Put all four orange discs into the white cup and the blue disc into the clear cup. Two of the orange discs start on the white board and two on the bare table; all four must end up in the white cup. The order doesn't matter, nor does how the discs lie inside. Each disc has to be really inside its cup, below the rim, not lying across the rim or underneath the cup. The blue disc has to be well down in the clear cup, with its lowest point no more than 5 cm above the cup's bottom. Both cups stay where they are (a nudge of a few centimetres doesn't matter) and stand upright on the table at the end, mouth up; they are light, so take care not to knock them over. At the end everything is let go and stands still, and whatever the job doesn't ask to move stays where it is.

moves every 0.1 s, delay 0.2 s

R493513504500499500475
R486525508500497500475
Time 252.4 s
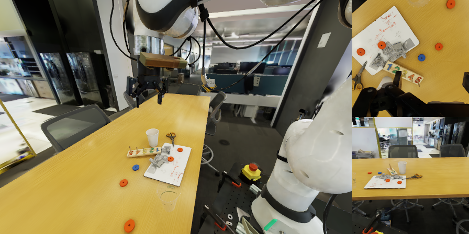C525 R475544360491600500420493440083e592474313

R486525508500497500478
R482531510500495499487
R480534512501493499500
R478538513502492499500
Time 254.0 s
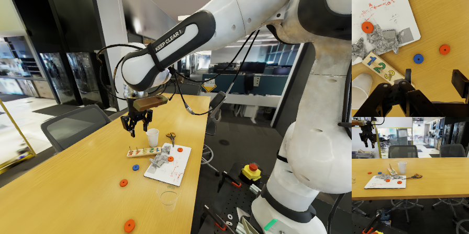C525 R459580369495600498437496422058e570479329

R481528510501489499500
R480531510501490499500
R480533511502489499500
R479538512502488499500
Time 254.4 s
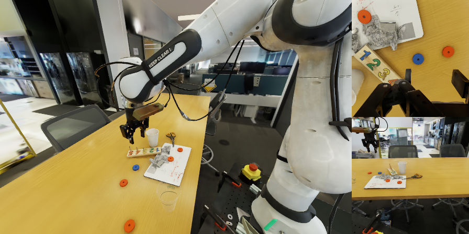C525 R455591371497600498446497416058e563483334

R482529510502491499500
R483532510501492499500
R483534510501492499500
R482540511502491499500
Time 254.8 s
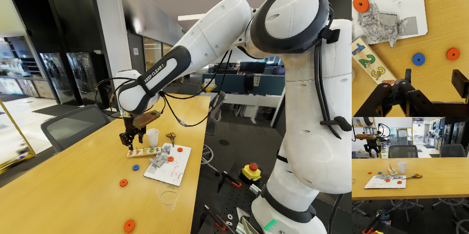C525 R451601373499600499453498412058e557487339

R485531510502493499500
R485534509502494500500
R486534509502495500500
R487535510502495500500
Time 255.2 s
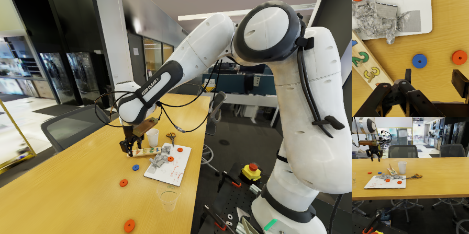C525 R448612374500600498459499409058e551492343

R489532510502496500500
R490528509502497500500
R491522509502498500500
R492517508502498500500
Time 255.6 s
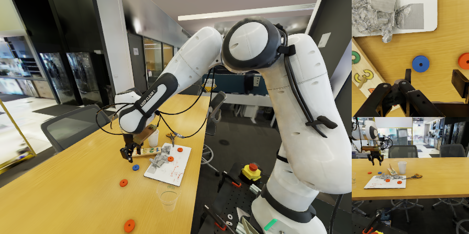C525 R446624374500600498462498408058e546497347

R493513508503498500500
R494511507503498500500
R494510507503498500500
R494509507
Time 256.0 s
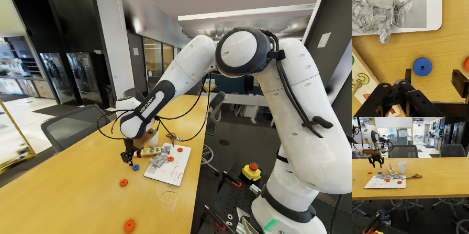C525 R446628375500600498462498407058e543500348

R494509507
R495509507
R495506507
R495503507
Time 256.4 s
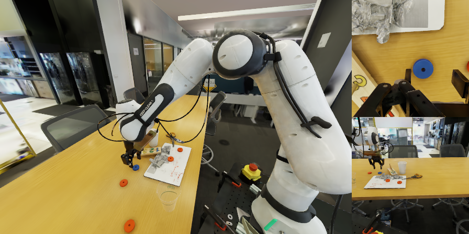C525 R446631375501600498463498407058e542501349

R495501507
R495499507
R496499507
R496500505
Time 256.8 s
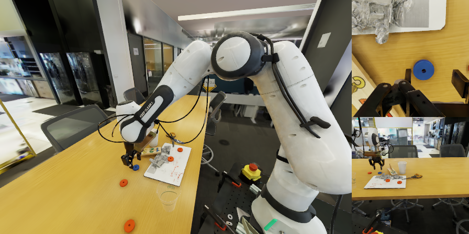C525 R445632375500600498463499407058e542502349

R497501503
R499501501
hold
hold
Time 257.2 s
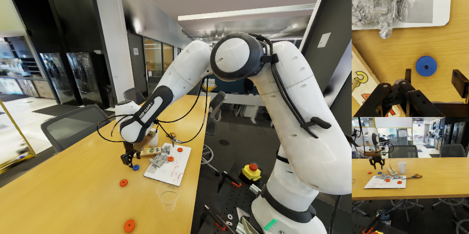C525 R444632376500600500464500407058e541503349

hold
hold
R500511501
R499524502
R499528502
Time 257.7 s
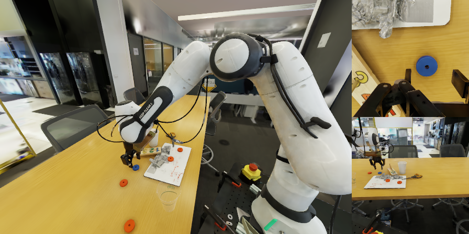C525 R444633377500600500464501407058e541503349

R499528501
R498520501
R497512501
R497504501
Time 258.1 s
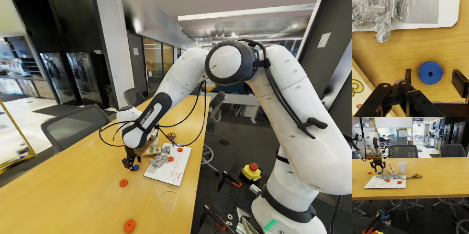C525 R445641377501600500464500407058e538506350

R498500500
hold
hold
hold
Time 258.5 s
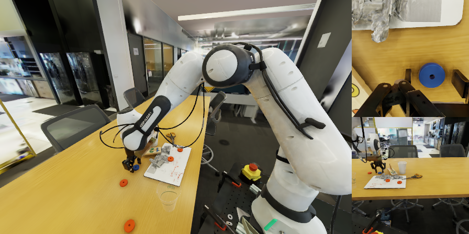C525 R444642377500600500464500407058e537508351

hold
R501500500500500500460
R501500500500500500460
R501500500500500500460
R501500500500500500460
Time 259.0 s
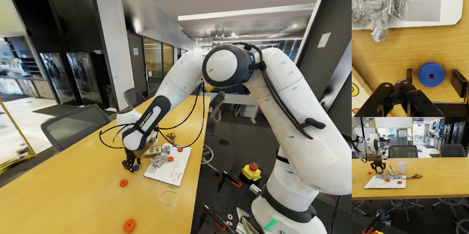C525 R444642377500600500464500407050e537508351

R501500500500500500463
R501500500500500500463
R501500500500500500463
hold
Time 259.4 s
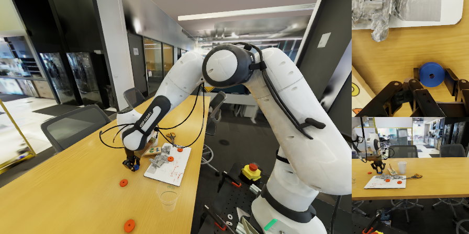C525 R444642377500600500464500407036e537508350

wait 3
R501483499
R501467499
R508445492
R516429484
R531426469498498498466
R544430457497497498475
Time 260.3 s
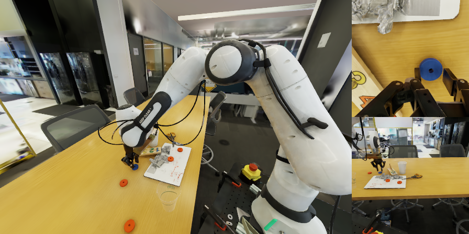C525 R442635378499600502464502407029e540504349

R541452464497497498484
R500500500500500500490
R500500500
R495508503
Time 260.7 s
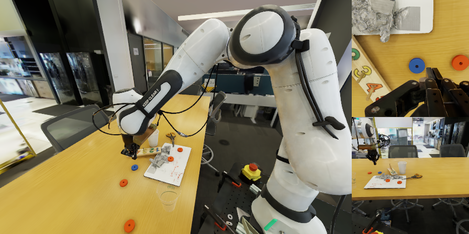C525 R448617370499600503465503406000e549493342

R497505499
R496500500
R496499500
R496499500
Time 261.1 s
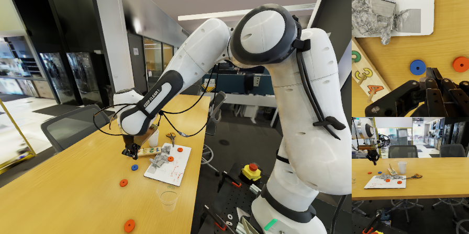C525 R448618371499600503464503407000e549493342

R488500508499499500540
R481501517498499500540
R480515518497499499540
R485527517496499498540
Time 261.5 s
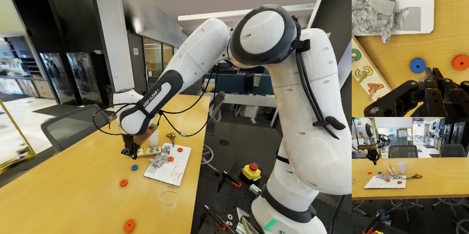C525 R446617372498600503464502407011e548494343

R490533513496498497539
R493532510497498497530
R494526507498498498522
R495520505498497499513
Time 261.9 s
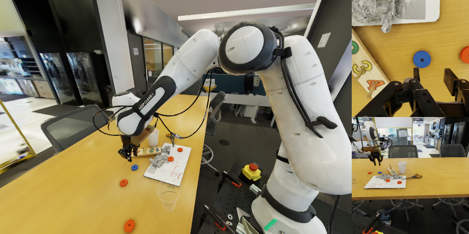C525 R443623376499600501463501407041e544498346

R496515504
R497512503
R497511503
R498511504
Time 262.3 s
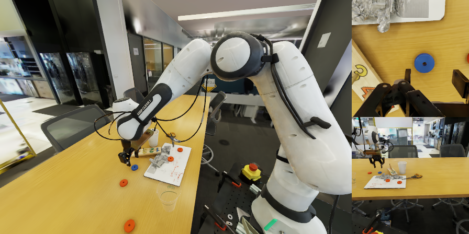C525 R442630376500600500463500407058e541503349

R498511504
R498510504
R498507503
R498505503
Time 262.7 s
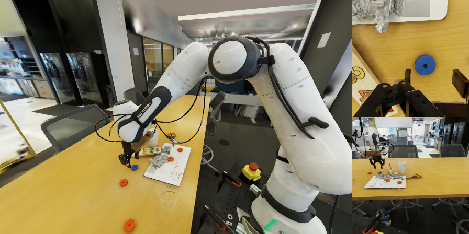C525 R442633376500600499464499407058e540504349

R498502503
R498501503
R498501503
R499502503
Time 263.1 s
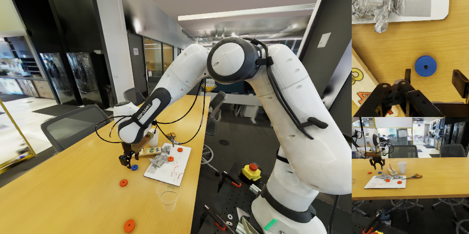C525 R442634376500600499464499407058e539505350

R499502502
R499502502
hold
hold
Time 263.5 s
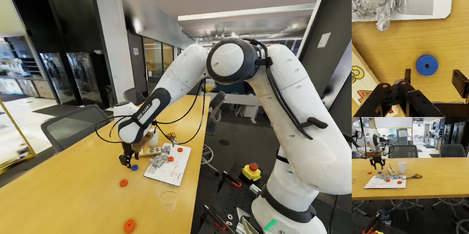C525 R442634377500600499465499406058e539505350

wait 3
R503508499
R505516498
R505521499
R504523499
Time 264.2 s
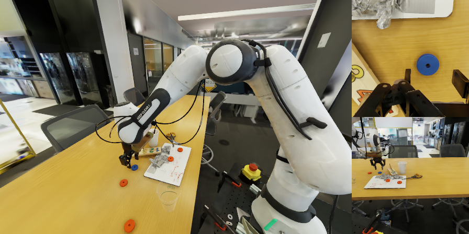C525 R441635377500600499466499406058e539506350

R504517499
R503511499
R502505499
hold
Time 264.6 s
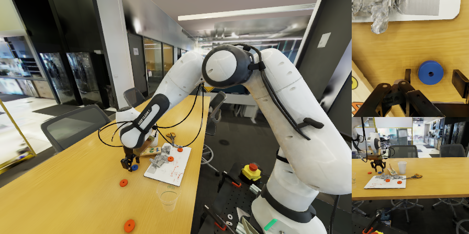C525 R442641377500600498465498406058e537509351

hold
hold
hold
hold
R502499499501501500460
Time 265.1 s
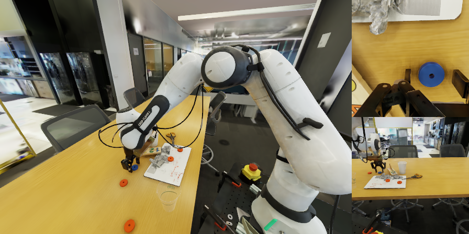C525 R442642377500600499466498406058e537509352

R502499499501501500460
R502499498501501499460
R502499499501501499460
R502498499501501500462
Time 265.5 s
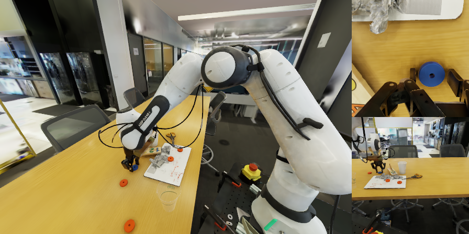C525 R442642377500600499466499406042e537509352

R502498499500501500463
R502498499500501500463
R502498500500500500463
hold
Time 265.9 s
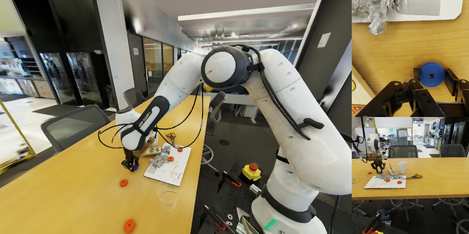C525 R442642377500600500465500406037e537509351

hold
hold
hold
R500483500
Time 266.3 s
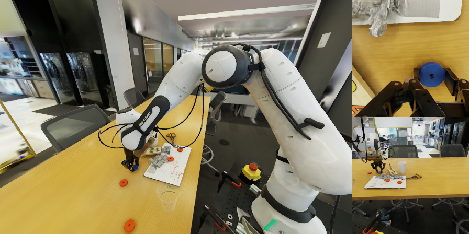C525 R443642377500600500465500406037e537508351

R500467499
R507447493
R516432484
R531431469498499498490
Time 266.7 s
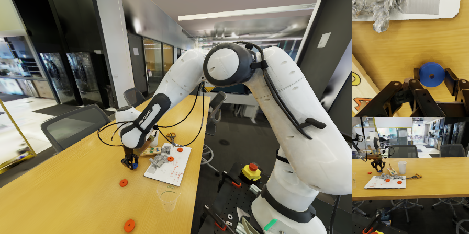C525 R442637378499600501465501406037e539506350

R542435458497498498490
R548452455497497498490
R550466457497497498490
R548477460497497498490
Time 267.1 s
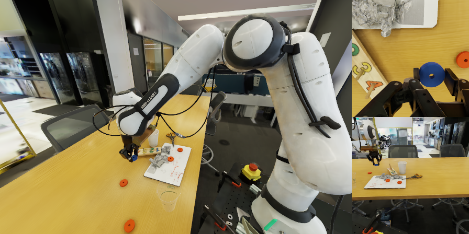C525 R447618372498600503466502406037e548494343

R537486470497497498490
R534489470497497499490
R533491469497496500490
R534491465497496500490
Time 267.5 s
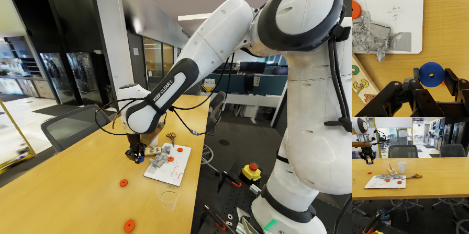C525 R459611361500600503468503405037e559485335

R527491471498496501490
R528492471498497501490
R529493469498497502490
R532494466498496502490
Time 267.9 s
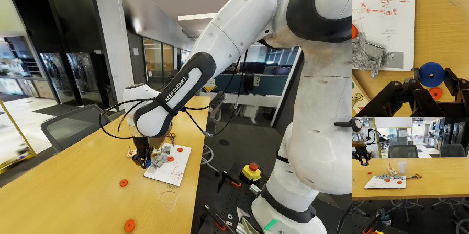C525 R469610353502600502470502405037e566480329

R526495471499497502490
R527494470499497501490
R527495468499497501490
R526495466498497502490
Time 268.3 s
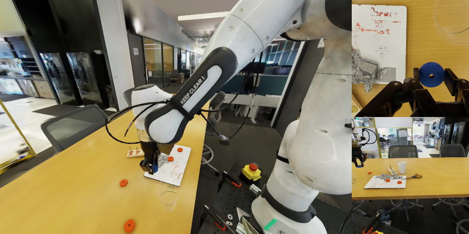C525 R478609345502600502471502404037e574477323

R523495469499497502490
R520495473499498502490
R516495478
R512495481
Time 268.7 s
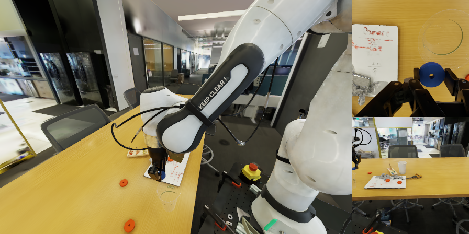C525 R487609337502600501472502404037e581475317

R508496483
R505496485
R503496486498498501490
R501496486498498501490
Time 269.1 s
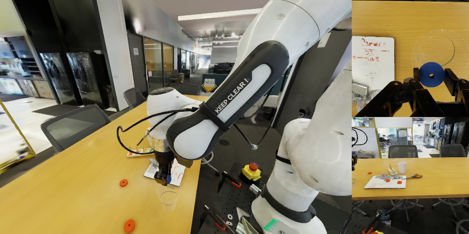C525 R492609333502600502472502404037e587475313

R501497486498498501490
R501497486498498501490
R500497488498498501490
R497496490498498501490
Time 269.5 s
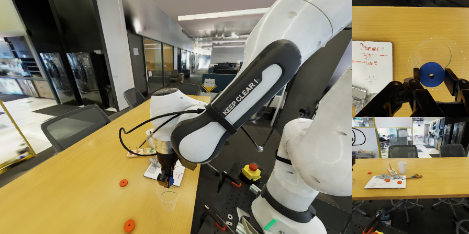C525 R494609331502600502472502404037e589475312

R495496492498498502490
R494496492498498501490
R494497493498498501490
R494497492498498501490
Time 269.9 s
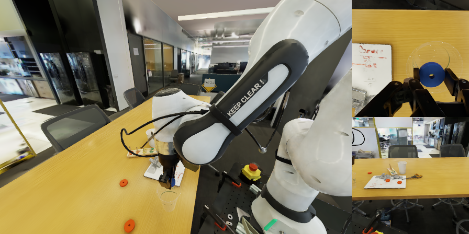C525 R496609330501600502472502404037e590475311

R494497494
R495497496
R496498499
R497499501
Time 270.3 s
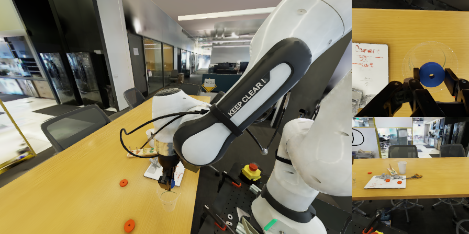C525 R495608328501600501473501404037e591475310

R498500502
hold
hold
hold
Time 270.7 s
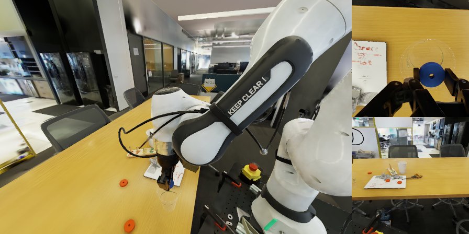C525 R494608328500600500474500403037e591475310

hold
hold
hold
hold
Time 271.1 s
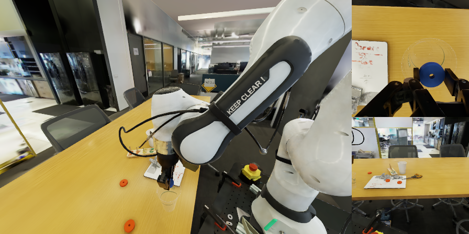C525 R494608328500600500474500404037e591475310

hold
hold
hold
hold
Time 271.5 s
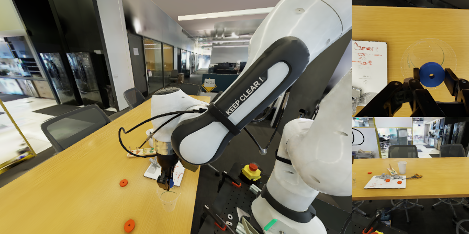C525 R494608328500600500474500404037e590475310

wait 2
R502513499
R503527499
R502538499
R501545501
R500541501
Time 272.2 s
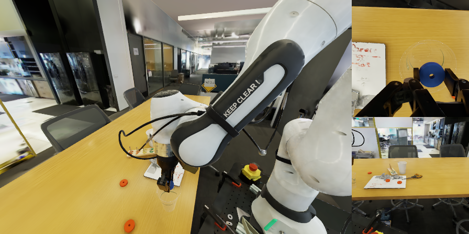C525 R494611327501600499474500403037e587475312

R499534501
R499524500
R499516500
R499508500502501502490
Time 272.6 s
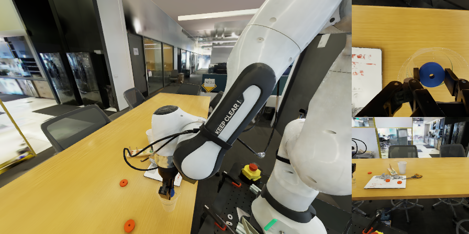C525 R495622328502600499475499403037e579476317

R498504500502501502490
R498502500502501502490
R498501501502501502490
R498501501502501502514
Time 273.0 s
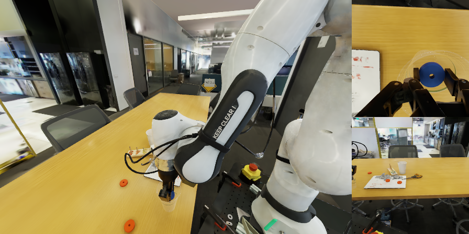C525 R495625328502600499475499403037e576477319

R498501501502501502500
hold
R501502500501501501496
R502502500501500501491
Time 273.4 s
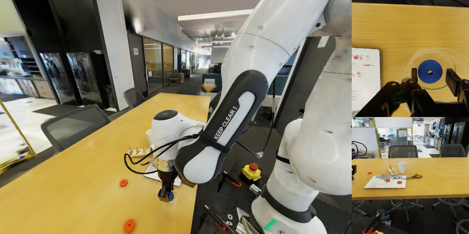C525 R494624328501600500474500403049e576477319

R503501500500500501491
R503501500
hold
hold
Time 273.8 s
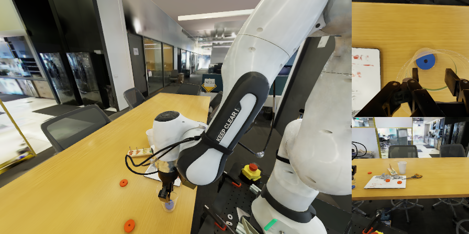C525 R494625328500600500474501403040e575477319

hold
hold
hold
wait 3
R500486500
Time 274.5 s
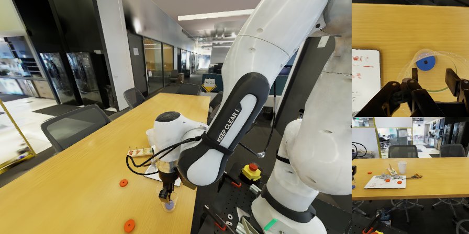C525 R494625328500600500473500404041e576477319

R500475500
R498454499
R497436496
R484442488501496499500
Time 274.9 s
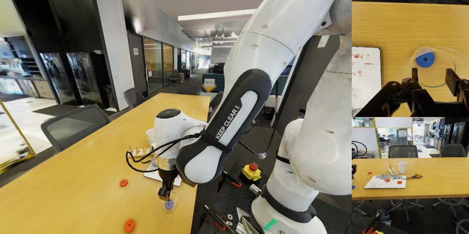C525 R494621328499600499473499404041e580476316

R473454482501493499500
R465471477500491498500
R472487481499493497500
R468500482499493496517
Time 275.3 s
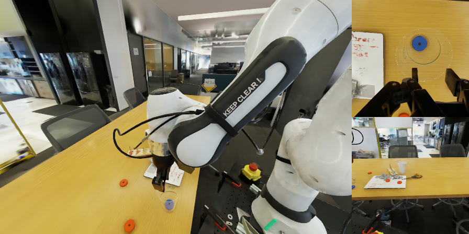C525 R489606326497600501477500403041e588475311

R464509483500492496517
R458513480500491496514
R463513483499493496506
R462520482499494496500
